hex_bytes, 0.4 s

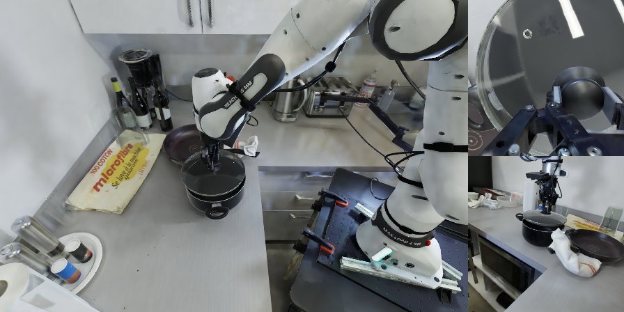R -79 574 585, -1 100 0, -33 -1 -94, 46. Camera 760, 0 68 73, 100 0 0

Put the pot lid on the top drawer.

96141F5897FF8089B2EDC
